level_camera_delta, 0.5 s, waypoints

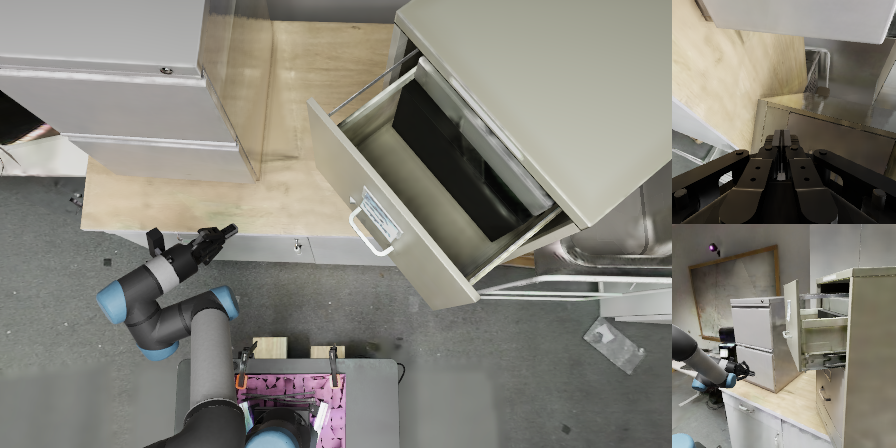R -238 1166 218, 71 39 59, 19 -91 37, 1. Camera 1414, 0 98 20, 100 0 0

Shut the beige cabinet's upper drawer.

R653336504506520503499
